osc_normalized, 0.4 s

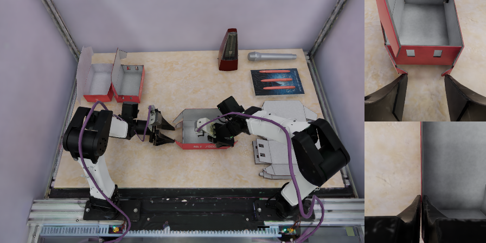R 242 -84 48, 0 53 -85, 100 0 0, 2. L 291 96 45, 0 -98 -19, -100 0 3, 50. Camera -165 19 969, 49 3 -87, 0 -100 -4

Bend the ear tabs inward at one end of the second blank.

[0.000, 0.000, 0.000, 0.000, 0.000, 0.000, 1.00, 0.002, 0.000, 0.001, -0.003, -0.015, 0.001, -0.10]
